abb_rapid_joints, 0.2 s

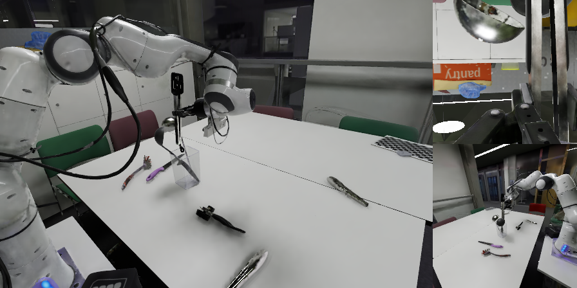R joints 0 30 -19 -92 71 70 -130, 597 106 366, -20 95 -23, -98 -20 0, 29. Camera 33 -653 643, 65 63 -42, 68 -73 -5
MoveAbsJ [0.3,30.3,-18.9,-91.5,71.1,69.7,-129.8], vmax, fine, tool0;
g_MoveTo 29.1;

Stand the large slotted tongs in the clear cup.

MoveAbsJ [-0.3,33.9,-18.8,-91.9,71.2,70.1,-133.8], vmax, fine, tool0;
g_MoveTo 0.2;
